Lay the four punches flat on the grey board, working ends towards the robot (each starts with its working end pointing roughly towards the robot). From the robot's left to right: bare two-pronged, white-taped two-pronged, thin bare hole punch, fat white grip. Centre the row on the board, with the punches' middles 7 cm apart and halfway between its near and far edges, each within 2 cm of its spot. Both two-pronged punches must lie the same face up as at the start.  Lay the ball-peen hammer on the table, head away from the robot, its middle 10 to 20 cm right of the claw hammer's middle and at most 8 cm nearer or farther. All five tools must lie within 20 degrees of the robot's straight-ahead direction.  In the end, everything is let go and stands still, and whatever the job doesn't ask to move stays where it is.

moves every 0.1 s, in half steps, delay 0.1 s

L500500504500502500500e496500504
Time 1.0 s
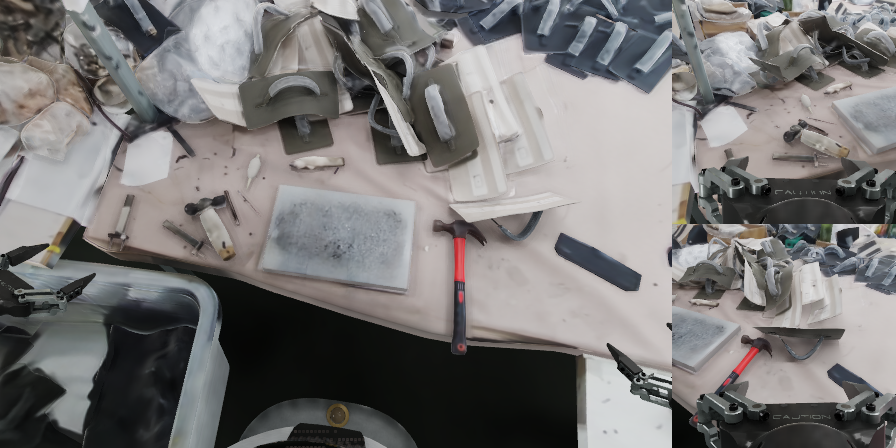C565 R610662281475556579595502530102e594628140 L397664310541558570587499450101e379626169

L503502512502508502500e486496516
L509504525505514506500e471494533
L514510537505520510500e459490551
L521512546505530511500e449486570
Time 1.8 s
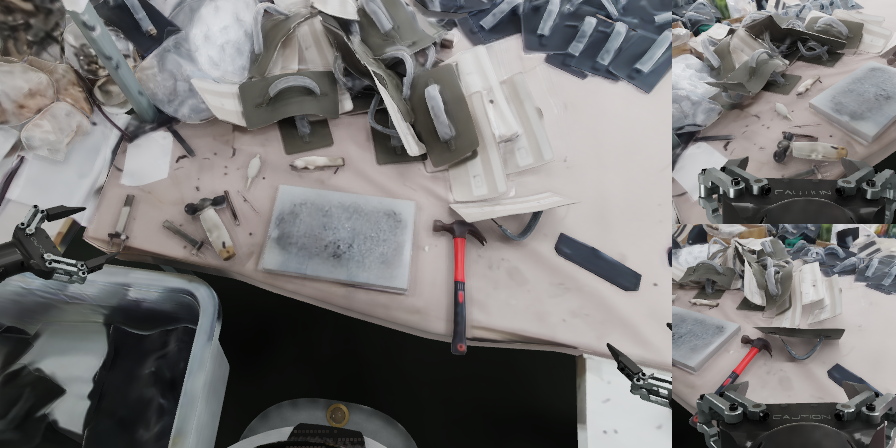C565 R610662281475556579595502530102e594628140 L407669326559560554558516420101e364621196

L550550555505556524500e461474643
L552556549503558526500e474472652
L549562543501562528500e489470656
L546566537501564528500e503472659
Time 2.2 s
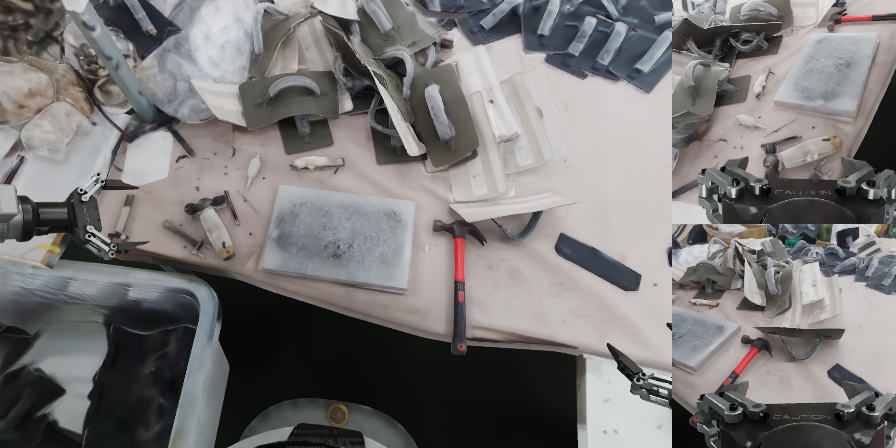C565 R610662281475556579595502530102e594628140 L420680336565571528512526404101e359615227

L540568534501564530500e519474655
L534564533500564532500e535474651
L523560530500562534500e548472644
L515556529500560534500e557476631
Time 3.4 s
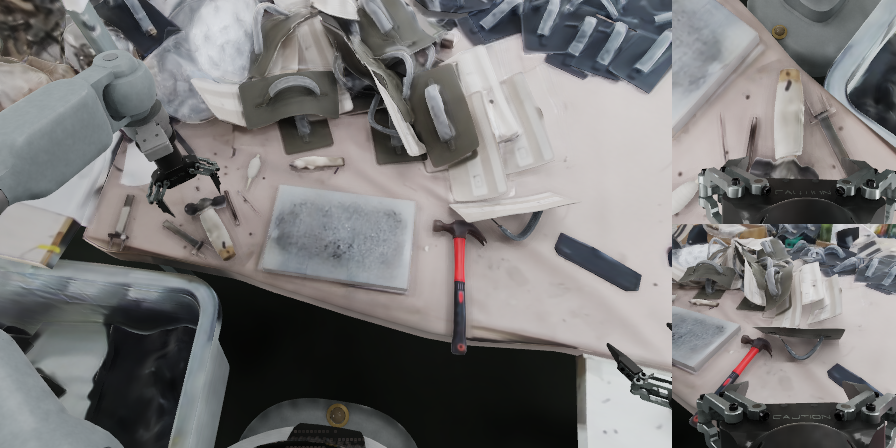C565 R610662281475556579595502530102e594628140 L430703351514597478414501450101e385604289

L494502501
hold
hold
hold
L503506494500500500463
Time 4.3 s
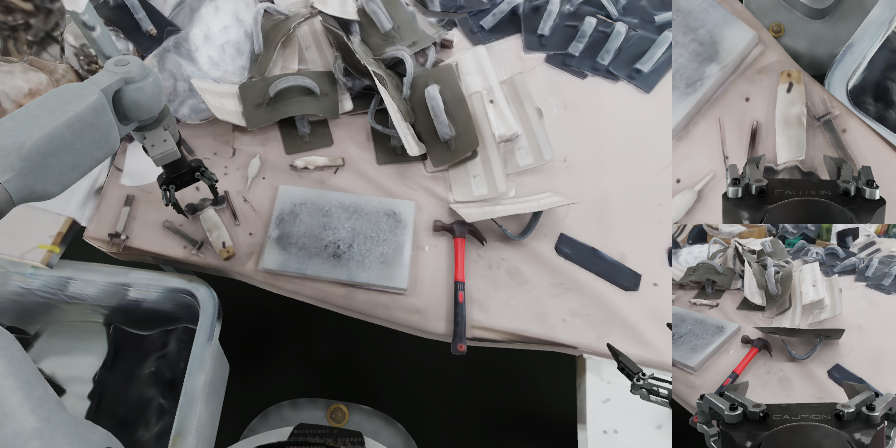C565 R610662281475556579595502530102e594628140 L431707349513597478414500450065e386604289

L516516482
L516518484
L514520484
L510522485
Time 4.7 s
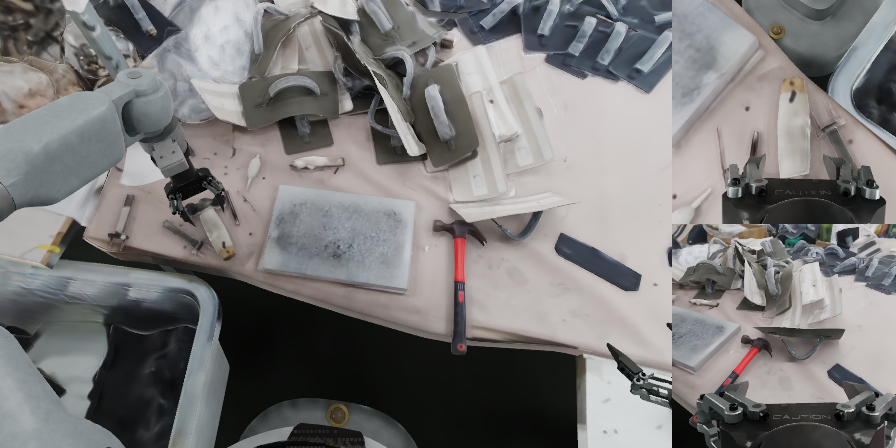C565 R610662281475556579595502530102e594628140 L434710346513597478413500450065e386603289

L509524487
L505520491e507496505
L505516493e509494505
L506506497500500500460
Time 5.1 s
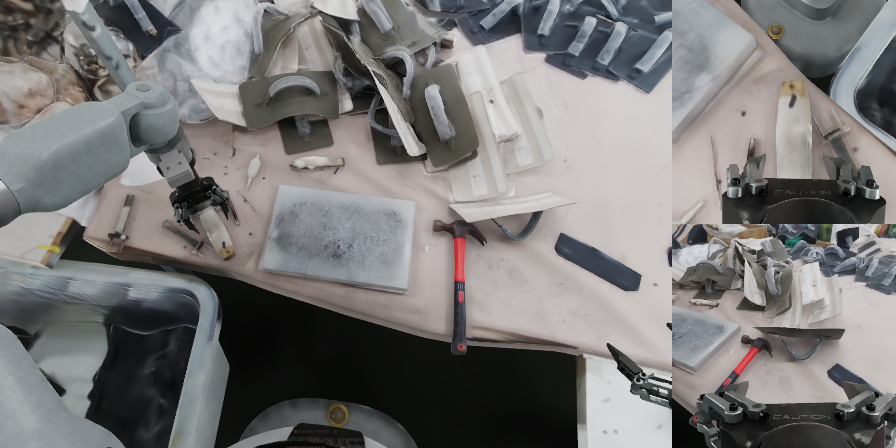C565 R610662281475556579595502530102e594628140 L435714345513597478413500450059e386603290

L504502498500500500460
L502502498500500500460
L504500500500500498464
L504500500500500498464
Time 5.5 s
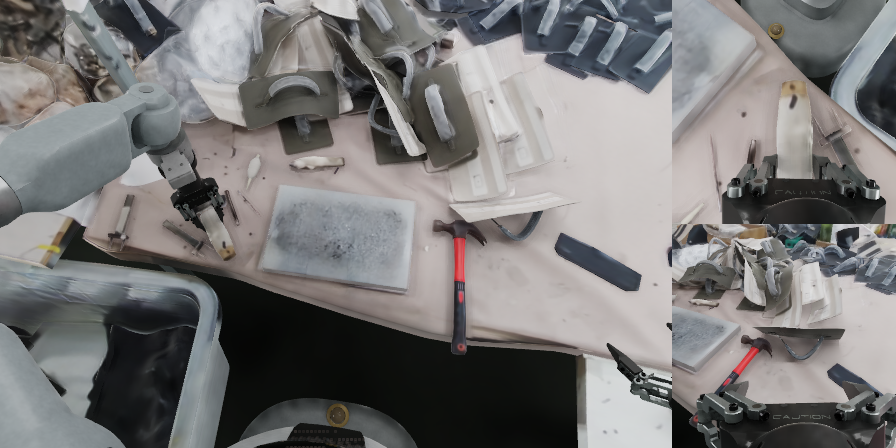C565 R610662281475556579595502530102e594628140 L435714345513597478413500450037e387603290

L504500500500500500464
L502494500
L502486500
L504464500
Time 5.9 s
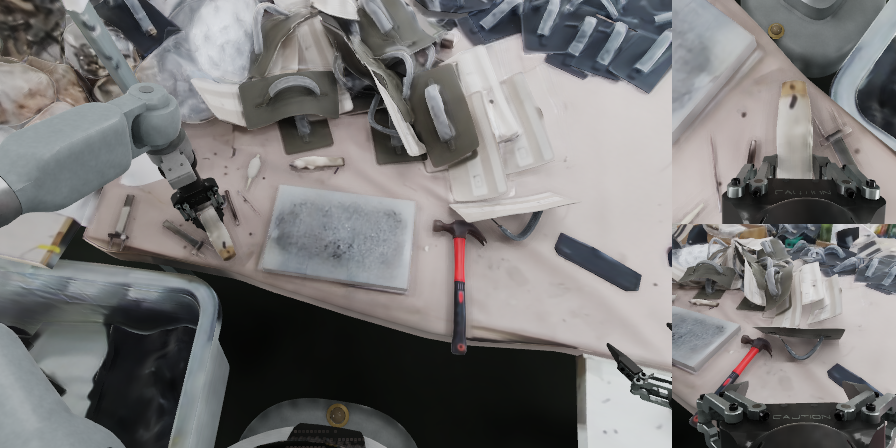C565 R610662281475556579595502530102e594628140 L435714344512597477413499450037e386602290

L508444503
L516434502
L524432499
L518458502e506470497
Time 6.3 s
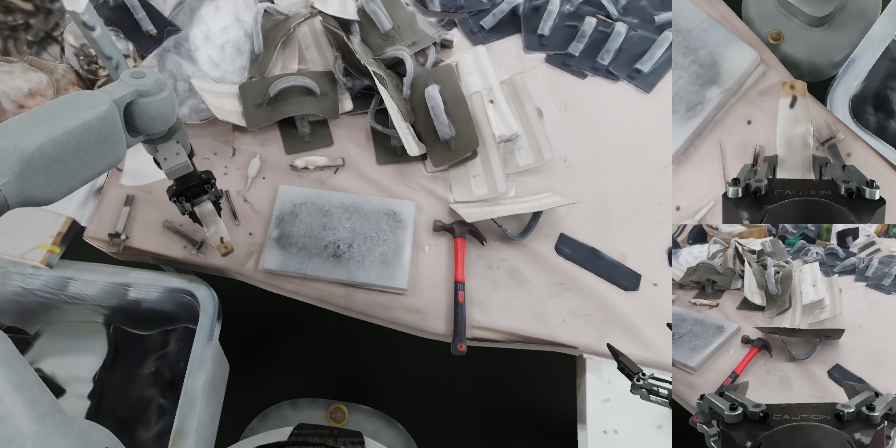C565 R610662281475556579595502530102e594628140 L437703343512597477413499450037e386598288

L509484505e506482501
hold
L502496502
L502496502
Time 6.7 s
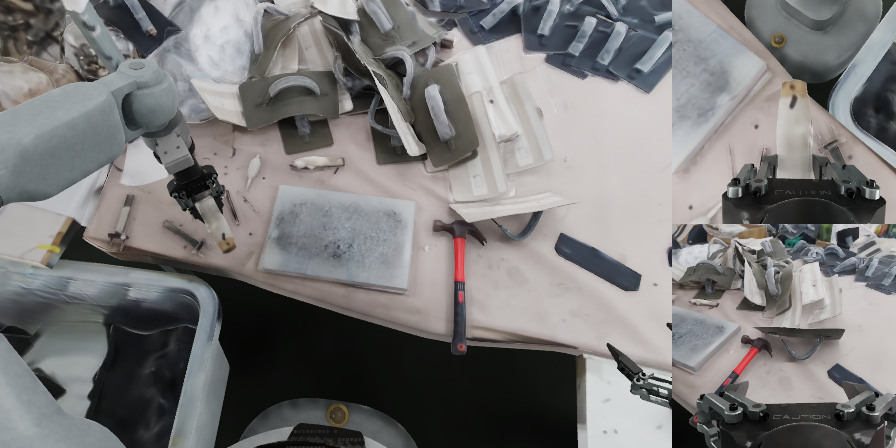C565 R610662281475556579595502530102e594628140 L438701344513597478413500450037e388595289

L502496502
L502496502
L502496502
L524494501500498498490e509494507
L583490501499496494490e537482526
L652484495497494490490e574464548
L701482482495494490490e607450561
L712488469497490494490e629442558
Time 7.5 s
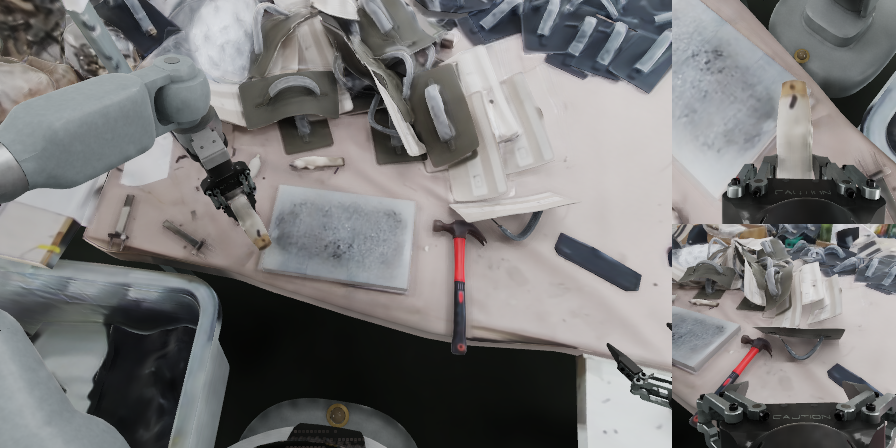C565 R610662281475556579595502530102e594628140 L467698343520595477417504445037e401589296

L699500458498486502490e642438545
L666512452499486508490e646442532
L626520454501486512490e632452516
L579520465503486512490e603464503
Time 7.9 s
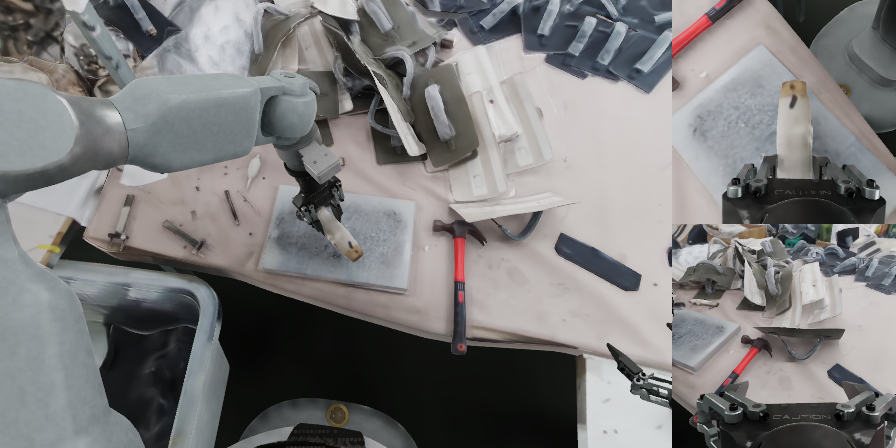C565 R610662281475556579595502530102e594628140 L505699334520596479424502435037e427578303

L540516482503492510490e562478499
L510508495503498506490e524492499
L498502502
L496500504
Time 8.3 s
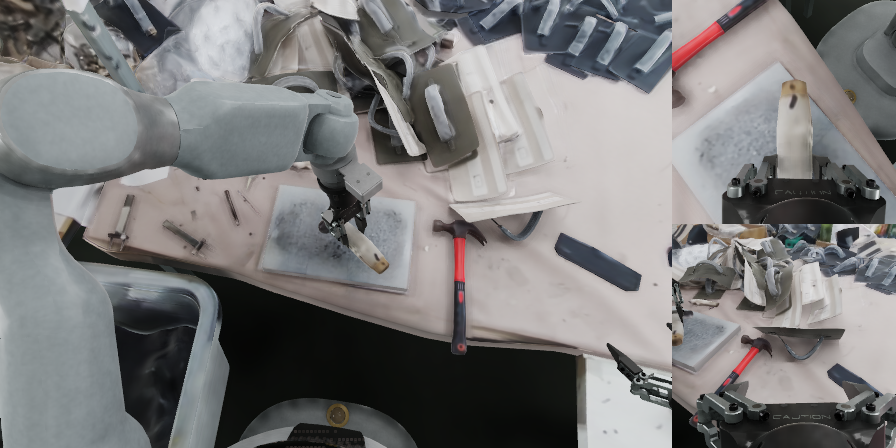C565 R610662281475556579595502530102e594628140 L510700331517597481426500433037e438574304

L496502502
L496502502
L496500502
hold
hold
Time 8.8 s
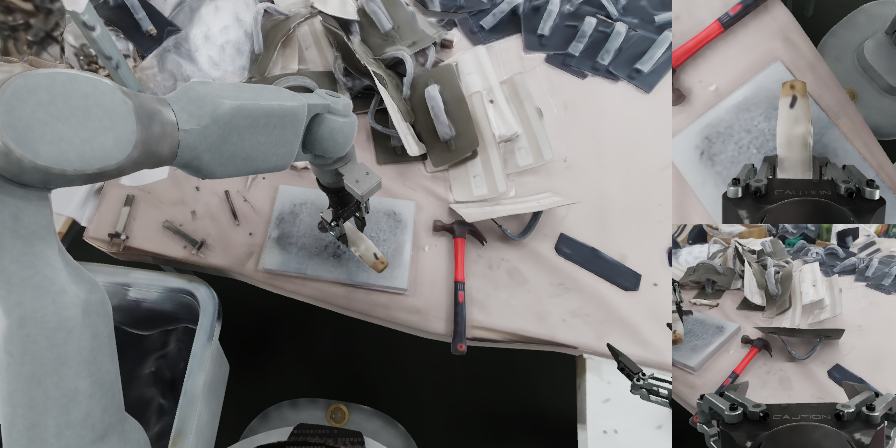C565 R610662281475556579595502530102e594628140 L510700331517597481426500433037e438575304

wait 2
L500510502
L502518504
L502524504
L505524506e486536516
L505524506e480542516
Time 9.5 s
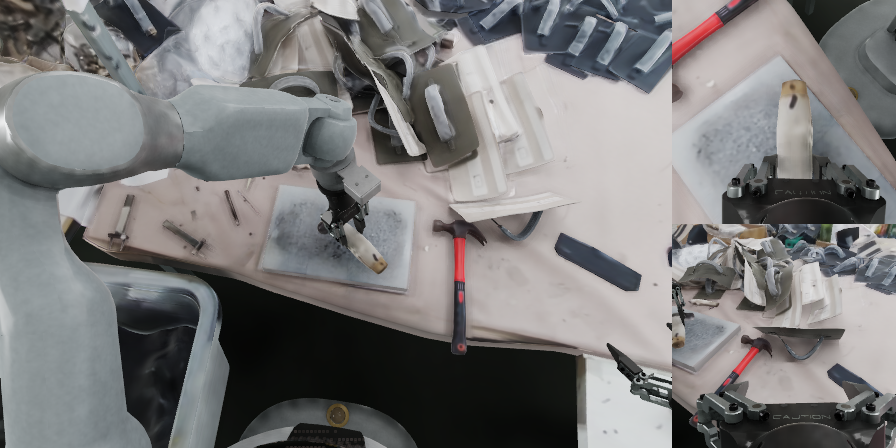C565 R610662281475556579595502530102e594628140 L510705332516597481426500433037e438578305

L506520501
L506516503
L504516502
L504508502500500500520e490518505
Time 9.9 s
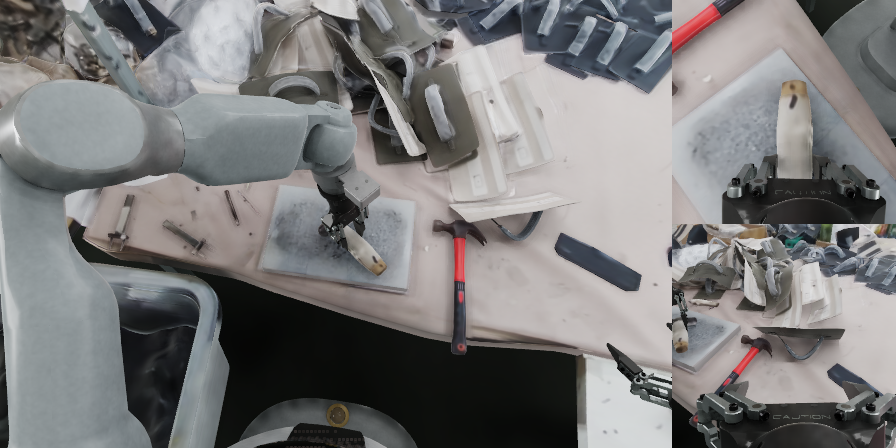C565 R610662281475556579595502530102e594628140 L510709332517597481426500433037e436583307

L502504500500500500520e490514503
L504500500500500498517
L500504498498500500506
L498504498
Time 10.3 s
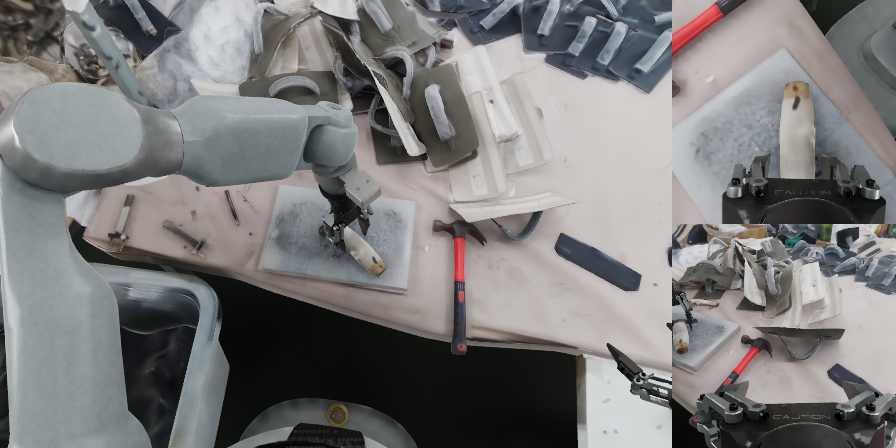C565 R610662281475556579595502530102e594628140 L511708333517597481426500433055e435584308

L500504498
L500504496
L500496496
L500488498
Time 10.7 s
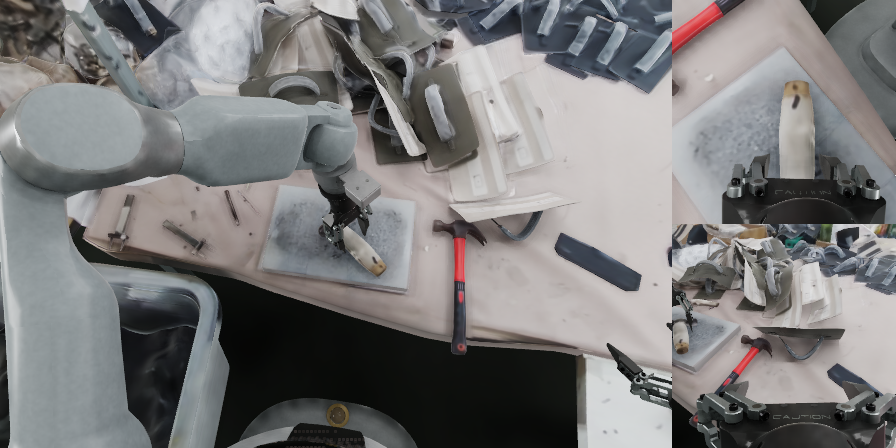C565 R610662281475556579595502530102e594628140 L510709333517597481426500433056e434584307

L500460500
L500438500e475478489
L502446502e473486491
L502468498
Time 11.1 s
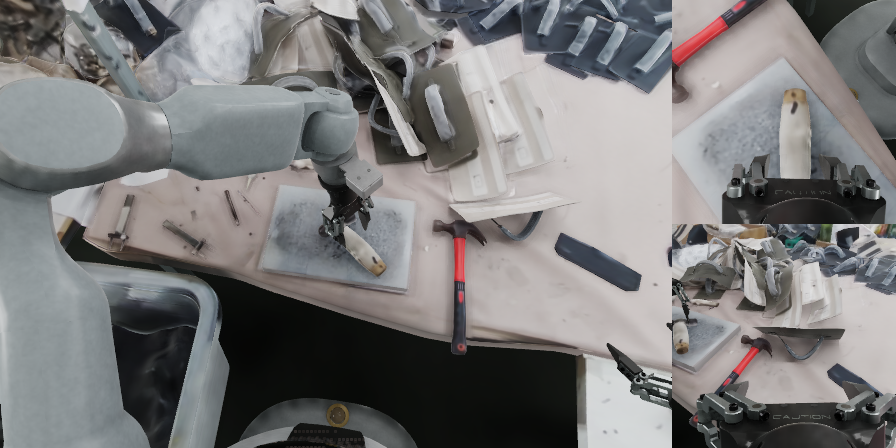C565 R610662281475556579595502530102e594628140 L511699333517597481426500433056e432581306

L500486498
L498494500
hold
hold
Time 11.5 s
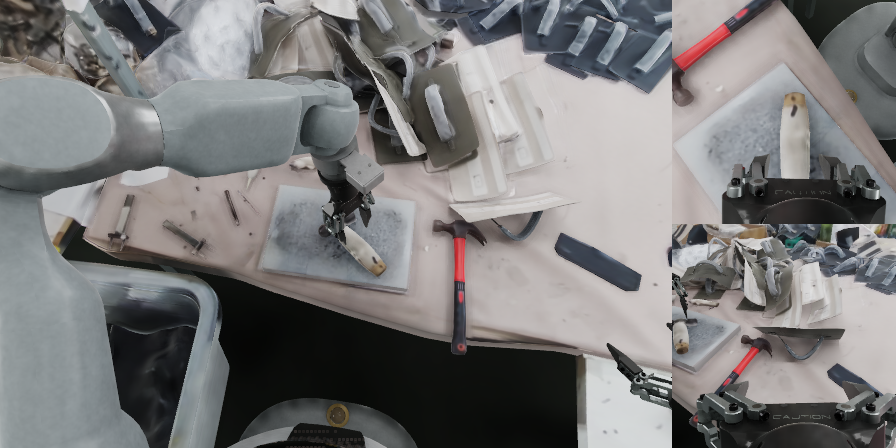C565 R610662281475556579595502530102e594628140 L510697333517597481426500433056e430579305

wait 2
L496500500500498500500e496496498
L486500504500492498500e489490493
L469502509498482496500e481482488
L451504515495472494500e472474483
L438504523495464492500e465470478
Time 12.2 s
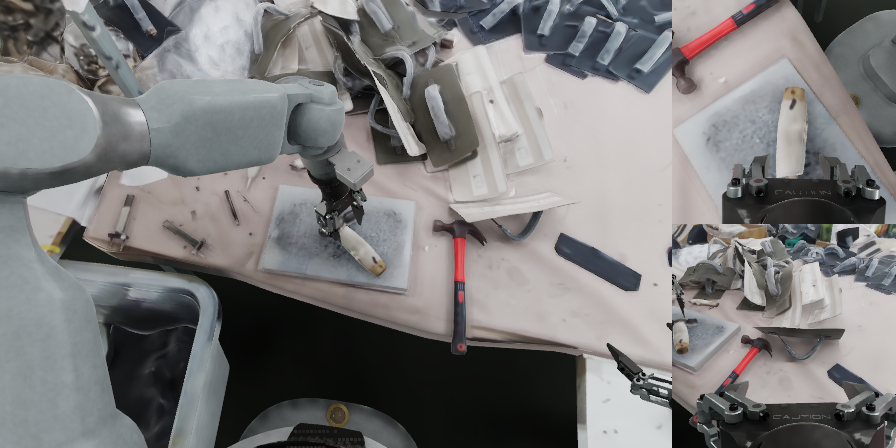C565 R610662281475556579595502530102e594628140 L505697334523596481435501424056e427576303

L425504530497456490500e457466471
L411502536497446490500e452462465
L398500541497438488500e449462459
L383498551499430488500e445462454
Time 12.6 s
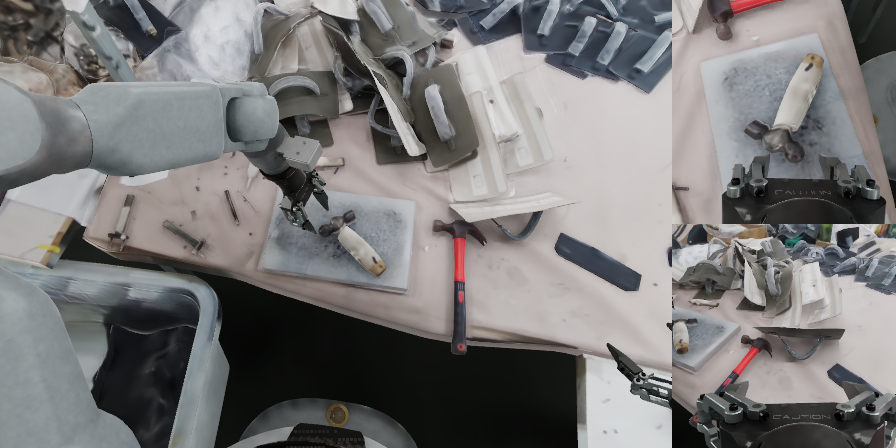C565 R610662281475556579595502530102e594628140 L489697343537592491470503405056e417569295

L365496553501424488500e440464448
L349496553503418488500e439468442
L332500547505414487500e441472440
L319504534505412487500e443478440
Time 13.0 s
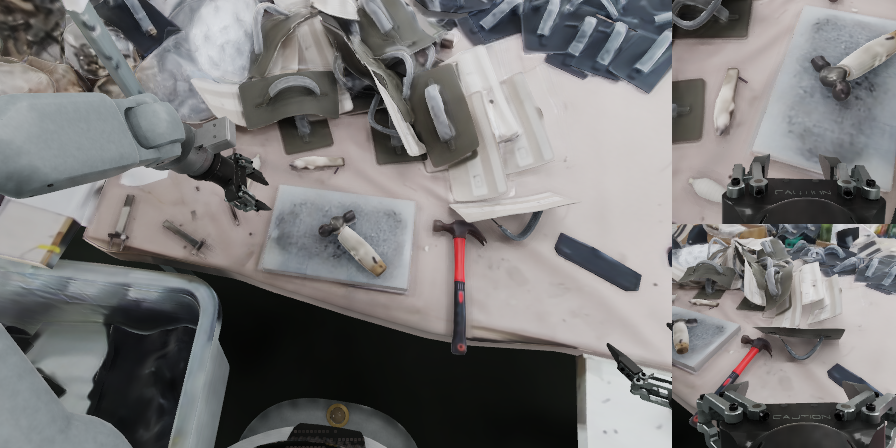C565 R610662281475556579595502530102e594628140 L458695356544588520531506405056e405562284

L308510515503412490500e445484440
L304518495499414492500e448490443
L310524473497418494500e452494445
L324528455498424496500e456498448
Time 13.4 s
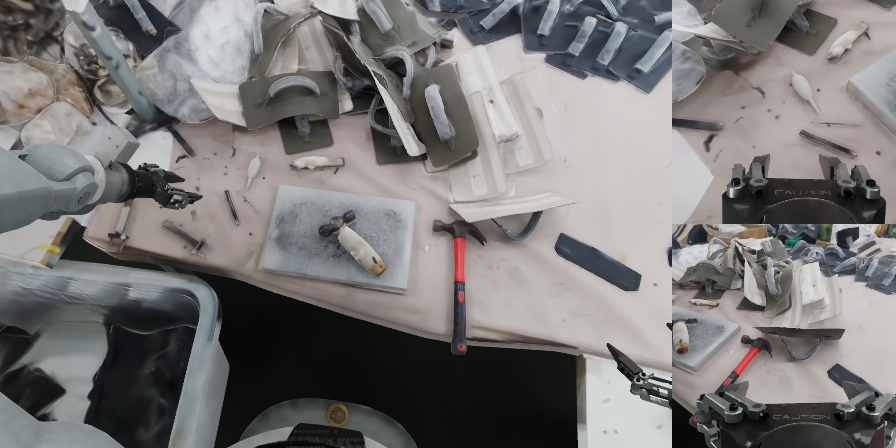C565 R610662281475556579595502530102e594628140 L412698356524585547586503449056e393560271

L346532438496432496500e463502456
L370534432494442497500e468504463
L398530437494452499500e475504471
L428524450496466498500e481504478
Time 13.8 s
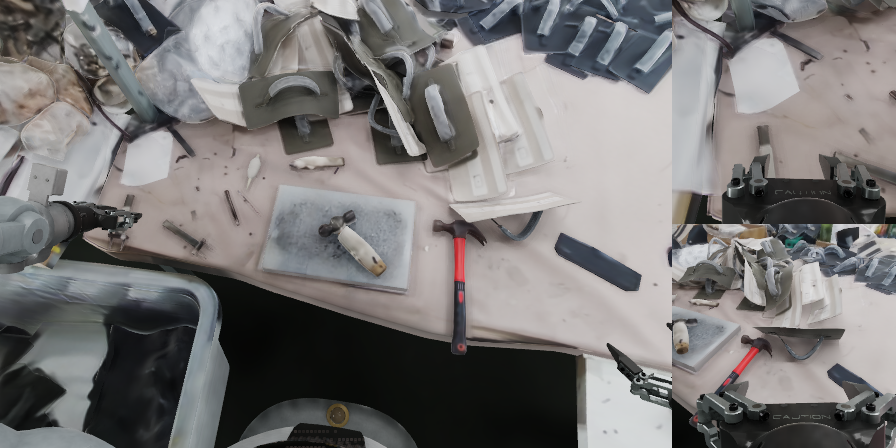C565 R610662281475556579595502530102e594628140 L388704345507586550599501485056e387560264

L462514468498482498500e489504487
L482506486498492500500e495502494
hold
hold
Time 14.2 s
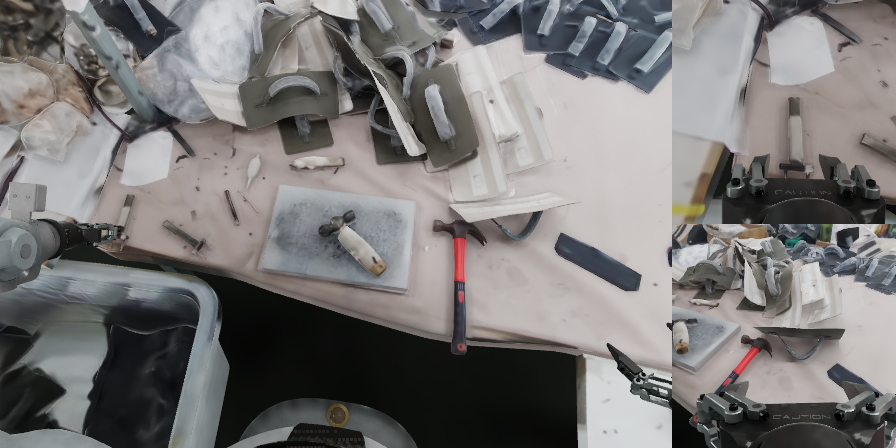C565 R610662281475556579595502530102e594628140 L383706341504587550600500493056e386560262

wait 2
R496500504e504500504
R490500517500496500500e517498510
R476502535502490502500e537494524
R465502552502484502500e552492537
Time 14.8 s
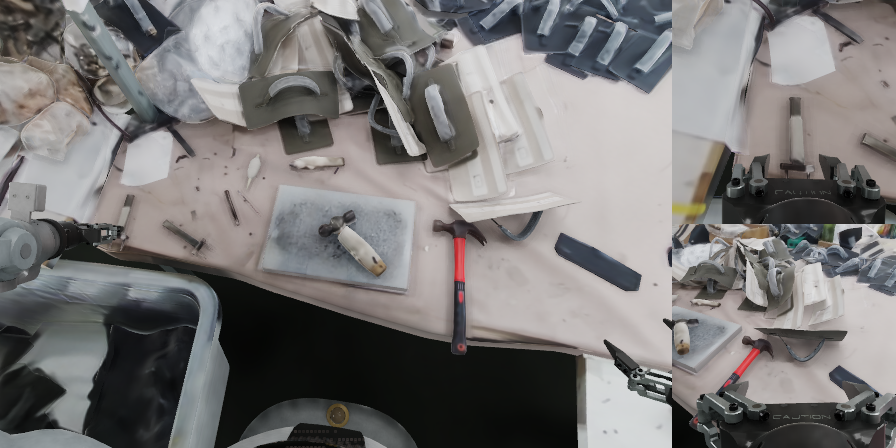C565 R608662285472555578594502533102e598627143 L383705341503587550600500493056e386560262

R455506563502482502500e564490551
R440506575504480502500e571486563
R426510579502476502500e577482578
R412514582500472502500e583476594
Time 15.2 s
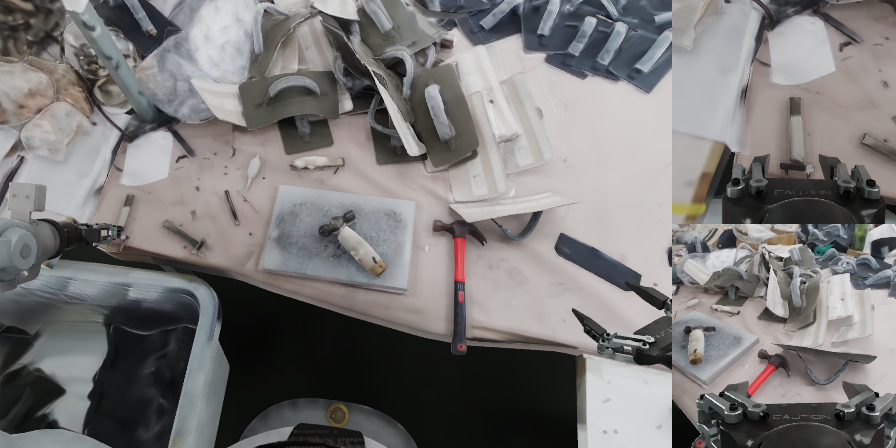C565 R596663300460554574588502547102e612624156 L383705341503587550600500493056e386560262

R404518583500472500500e580472608
R394524580498472500500e573468619
R383528573496472500500e567464632
R378534564496472498500e553460639
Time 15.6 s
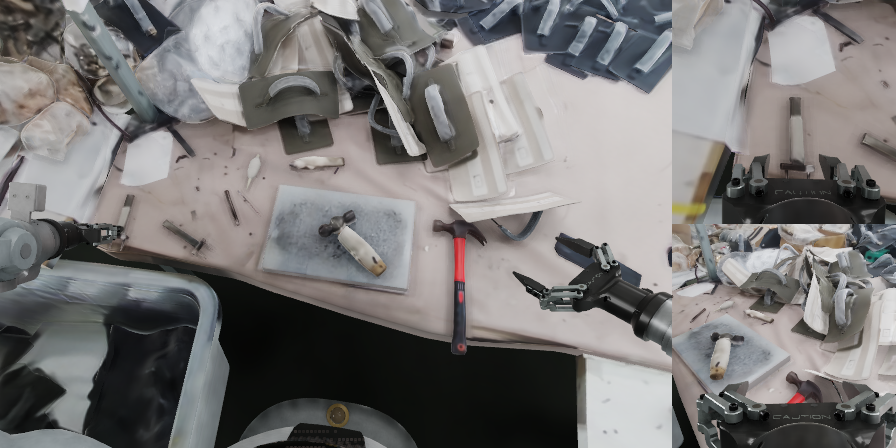C565 R573667317445554564577503564102e627618181 L383705341503587550600500493056e386560262

R375540554496472496500e540458646
R376548544493474495500e526456650
R377554532491474495500e510456650
R384554523491476491500e496452647
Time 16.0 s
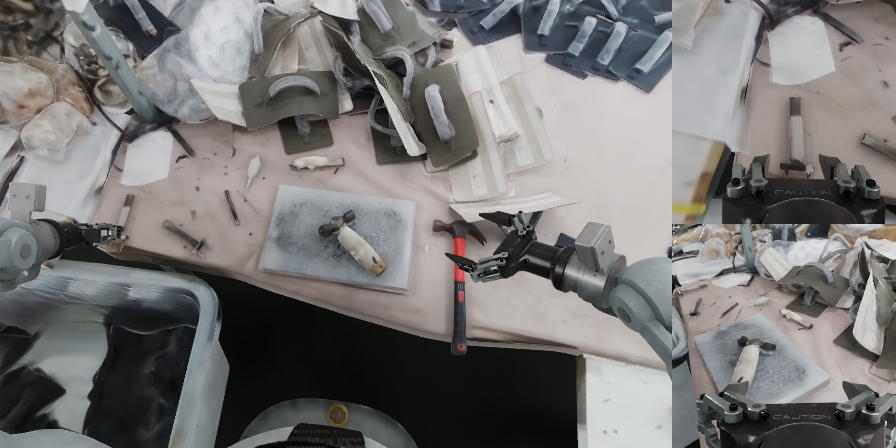C565 R546676327435558550563504578102e633609211 L383705341503587550600500493056e386560262

R397556515493480489500e483452639
R404556506495480489500e472456630
R418558501495482489500e465460619
R430554500495484489500e459464605
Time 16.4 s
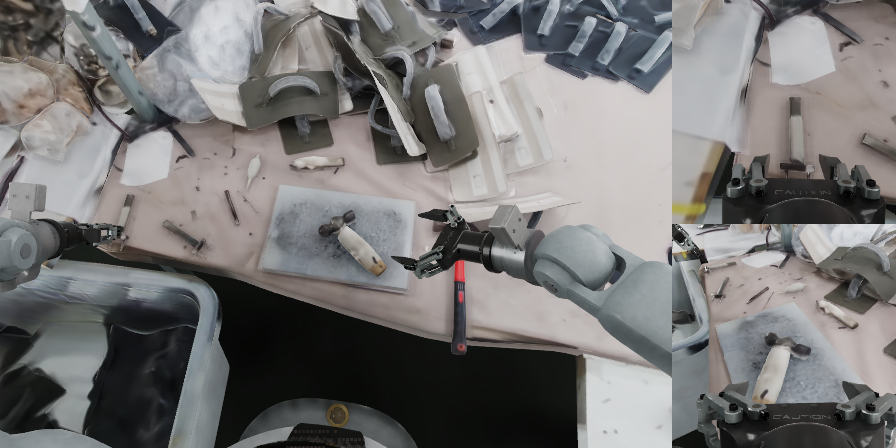C565 R524689329434566536550502586102e628599240 L383705341503587550600500493056e386560262

R443550496496488486500e458468591
R455542497499490488500e458472575
R465534494497490492500e464478558
R477526496497494494500e472486541
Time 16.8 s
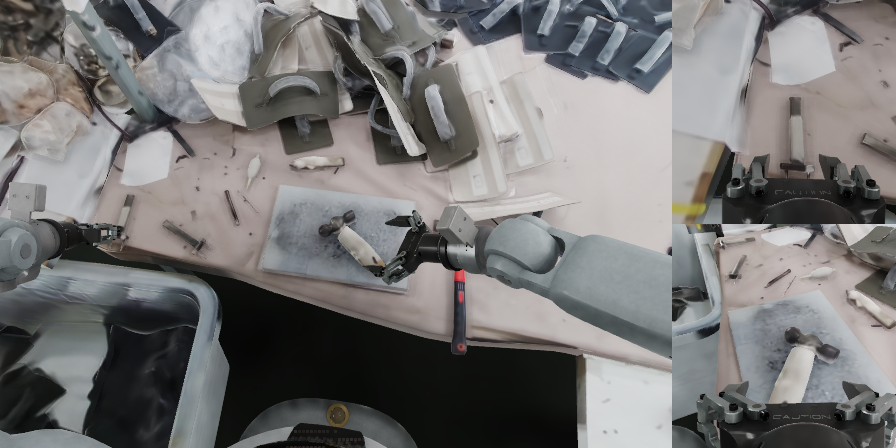C565 R515697327436571531544501590102e621594254 L383705341503587550600500493056e386560262

R490516501e485492524
R496506500e493496509
hold
hold
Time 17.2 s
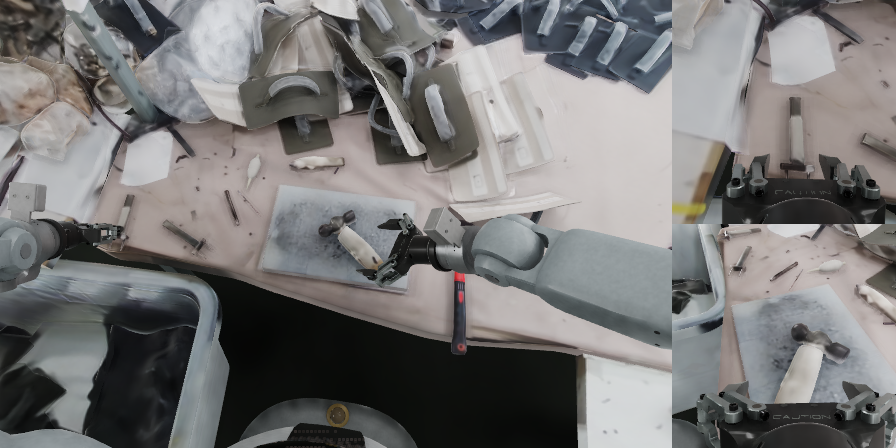C565 R514699327437572530543501590102e618593258 L383705341503587550600500493056e386560262

hold
hold
R495506507497510492463
R489510513493520487463
R479508508491520487473
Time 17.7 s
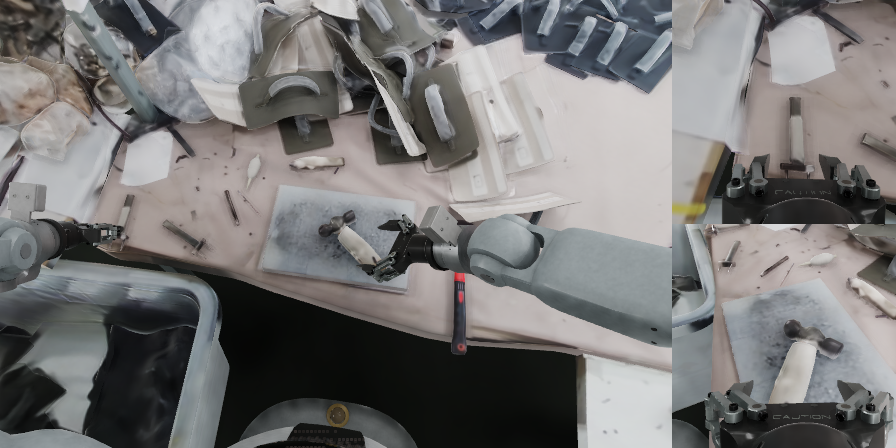C565 R513700329443576533551501586074e616592261 L383705341503587550600500493056e386560262

R481510510491522487491
R481512508491522489500
R481514506491522489500
R483516508491522487500
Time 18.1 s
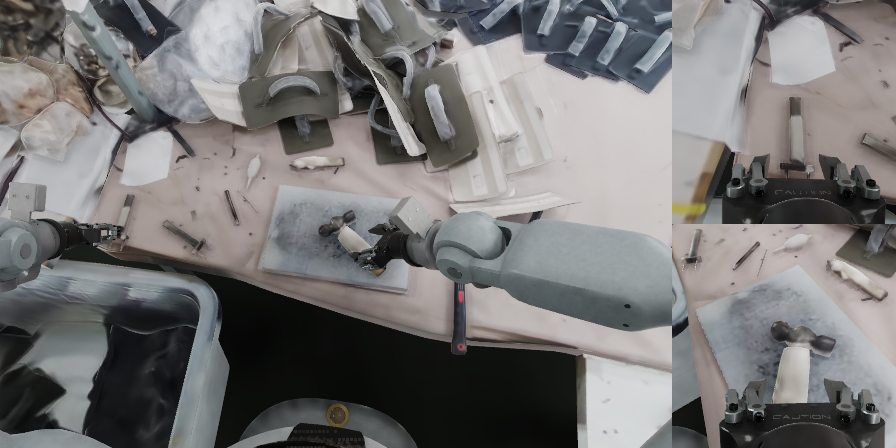C565 R511703332457583536566501575065e610591268 L383705341503587550600500493056e386560262

R483518506491520487500
R487518507495512492500
R489520509e472494523
R495520507e478492517
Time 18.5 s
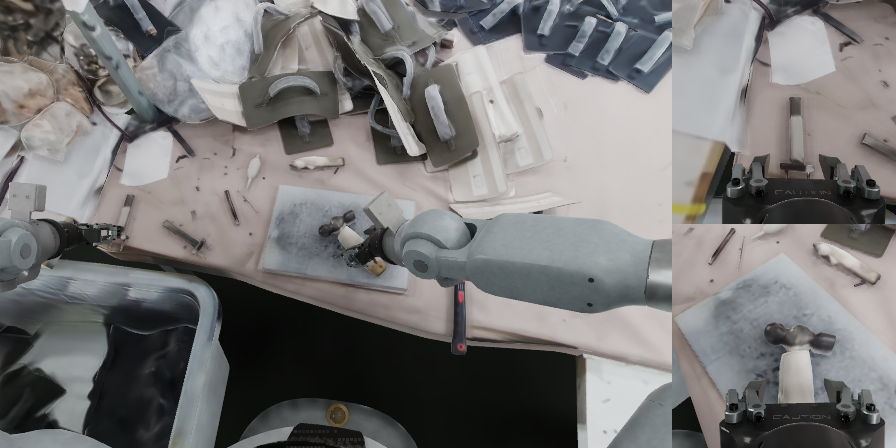C565 R508707334465586537573500568065e603591275 L383705341503587550600500493056e386560262

R498516504
R500508502500500500460
R500504498500500500460
R500502498500500500460
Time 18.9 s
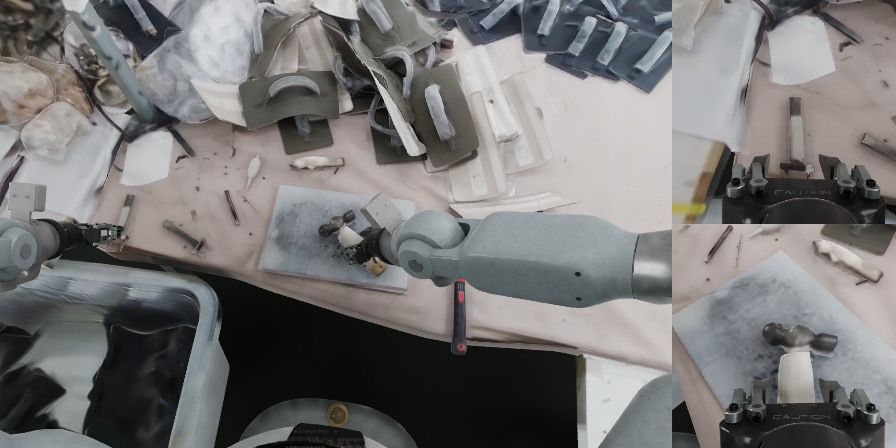C565 R508708335466587537573500568038e601590277 L383705341503587550600500493056e386560262

R500502498500498500464
R500502498498498500464
R500502498498500500463
R500496498
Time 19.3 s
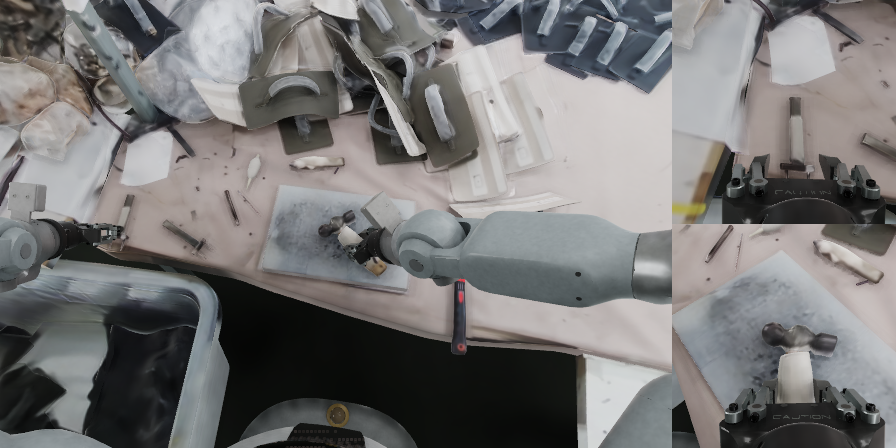C565 R508708335466587536573500569038e601590276 L383705341503587550600500493056e386560262

R500488498
R501466490
R500446486
R508430461
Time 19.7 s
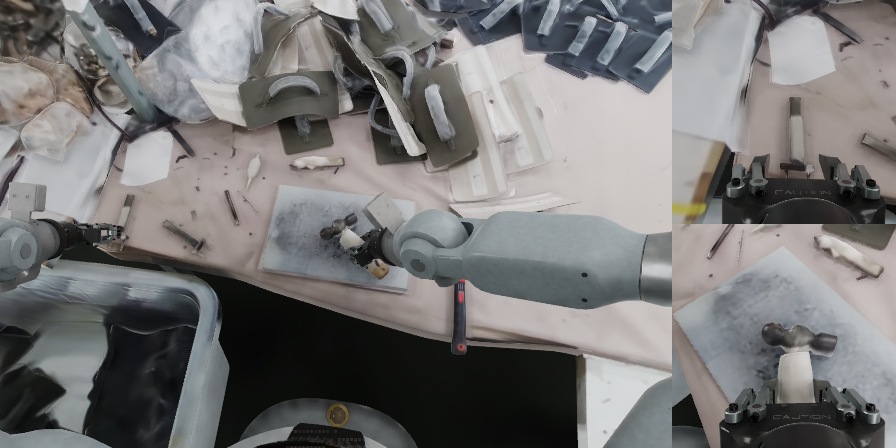C565 R509702330467587535573500568038e604585271 L383705341503587550600500493056e386560262

R519428434e537442436
R535432420e545442417
R550432428
R532458464
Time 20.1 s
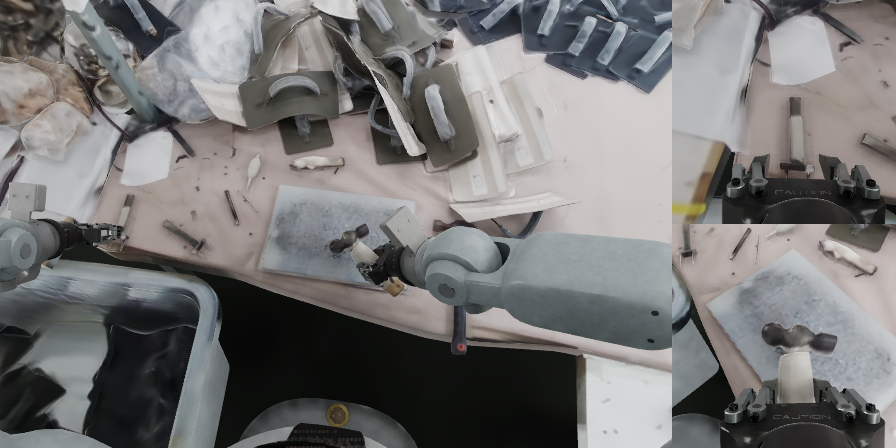C565 R518691316467587535573500568038e611579260 L383705341503587550600500493056e386560262

R503482492
R496492504
R497492506
R497492506
